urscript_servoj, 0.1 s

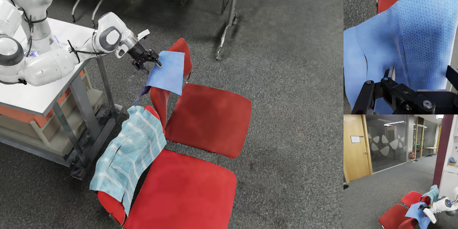R joints 101 -99 -118 -144 -159 111 165, 513 127 735, 66 2 -75, 74 9 66, 88. Camera 938 -782 1705, -21 56 -80, 94 35 0
servoj([1.7550, -1.7200, -2.0620, -2.5217, -2.7754, 1.9384, 2.8829])
rq_move(0)

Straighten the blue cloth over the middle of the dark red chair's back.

servoj([1.7642, -1.7240, -2.0567, -2.5018, -2.7708, 1.9475, 2.8780])
rq_move(14)
